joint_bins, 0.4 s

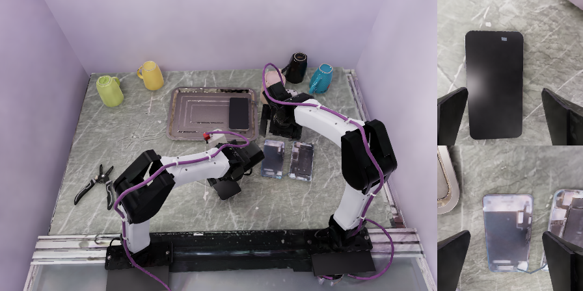R joints 25 103 75 -42 15 36, 358 -171 81, 41 -10 -91, -24 -97 0, 84. L joints -60 107 71 -45 -39 -82, 252 30 62, 61 20 -76, 41 -91 9, 85. Camera -187 61 965, 51 -2 -86, -7 -100 -2

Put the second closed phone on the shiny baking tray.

128 128 128 128 128 128 255 129 129 130 126 130 127 255
